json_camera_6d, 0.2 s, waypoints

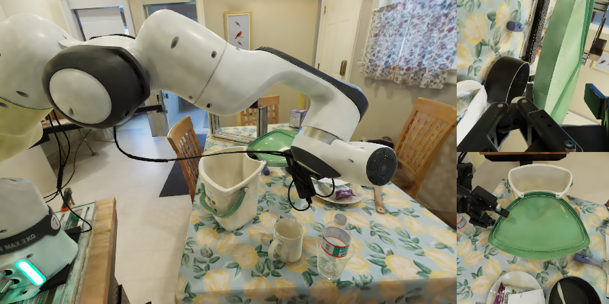R 244 12 702, -7 -3 100, -36 -93 -6, 56. Camera 577, -6 -90 -43
{"arm": {"position": [0.244, 0.012, 0.702], "rotation": [-0.931, 0.362, -0.053, -0.359, -0.932, -0.057], "gripper": 0.056}}

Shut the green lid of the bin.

{"arm": {"position": [0.231, -0.020, 0.683], "rotation": [-0.817, 0.575, -0.029, -0.566, -0.812, -0.142], "gripper": 0.056}}
